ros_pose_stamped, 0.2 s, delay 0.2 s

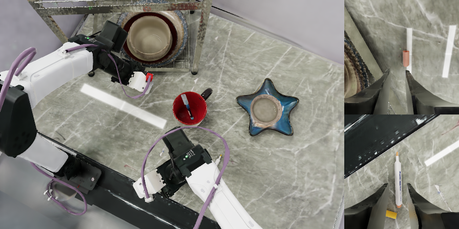R 106 4 64, -55 34 -77, 53 85 0, 30. L 358 246 65, 16 -49 -86, -98 2 -19, 24. Camera 153 -3 777, 20 11 -97, 43 -90 -1
right_pose: {position: {x: 0.1063, y: 0.0044, z: 0.0639}, orientation: {x: -0.257, y: -0.904, z: -0.092, w: 0.329}}
right_gripper: {position: 0.0303}
left_pose: {position: {x: 0.3585, y: 0.2459, z: 0.0654}, orientation: {x: 0.659, y: -0.704, z: 0.241, w: 0.111}}
left_gripper: {position: 0.0243}

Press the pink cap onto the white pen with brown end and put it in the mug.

right_pose: {position: {x: 0.1043, y: 0.0028, z: 0.0631}, orientation: {x: -0.258, y: -0.905, z: -0.086, w: 0.328}}
right_gripper: {position: 0.0299}
left_pose: {position: {x: 0.3518, y: 0.2386, z: 0.0629}, orientation: {x: 0.658, y: -0.697, z: 0.252, w: 0.134}}
left_gripper: {position: 0.0245}
